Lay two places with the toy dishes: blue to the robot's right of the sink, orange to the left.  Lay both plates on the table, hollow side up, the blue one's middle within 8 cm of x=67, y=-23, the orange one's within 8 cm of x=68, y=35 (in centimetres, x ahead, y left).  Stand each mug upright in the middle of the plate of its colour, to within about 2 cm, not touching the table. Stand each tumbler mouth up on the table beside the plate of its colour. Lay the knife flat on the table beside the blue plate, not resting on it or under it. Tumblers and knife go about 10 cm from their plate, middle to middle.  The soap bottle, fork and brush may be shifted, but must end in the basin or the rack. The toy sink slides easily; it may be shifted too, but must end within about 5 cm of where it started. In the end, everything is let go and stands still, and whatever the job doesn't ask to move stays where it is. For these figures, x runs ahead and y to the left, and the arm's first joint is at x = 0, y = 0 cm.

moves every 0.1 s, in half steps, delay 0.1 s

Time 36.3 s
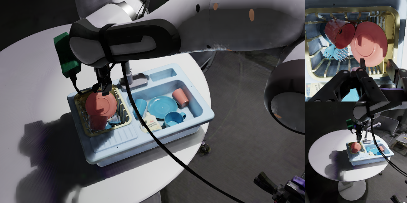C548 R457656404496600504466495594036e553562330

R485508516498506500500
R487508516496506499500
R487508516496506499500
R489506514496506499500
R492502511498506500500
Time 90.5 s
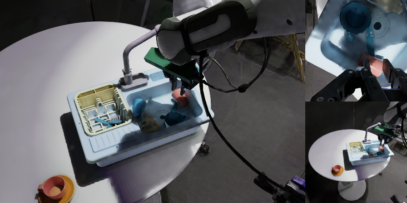C548 R513659406499600500419499559024e571537318

R440472440490500486508
R447476458494498489500
R450490460494498491500
R456504465496498491500
R460512472495498493500
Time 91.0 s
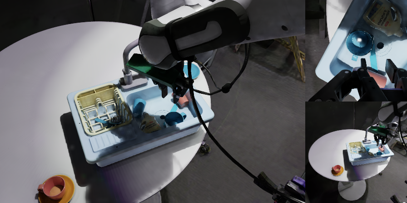C548 R507656395507600494420509560033e569537315

R466526486
R470534497
R475536504
R474536507
R472532509
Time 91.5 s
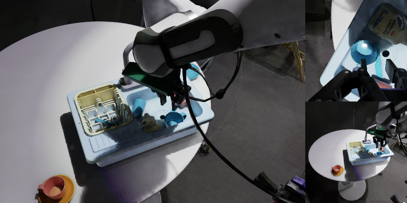C548 R507659391511599492421514560033e567538315

R468530508
R468530510501496506500
R466530510503496507500
R466526510503496507500
R466522508501496506500
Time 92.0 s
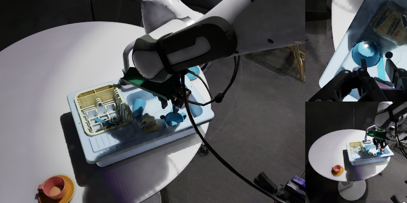C548 R507663391513599492421515560033e566540315

R466516508501498508500
R466514508501498508500
R466512508501498508500
R466512508501498508500
R470512509501498506500
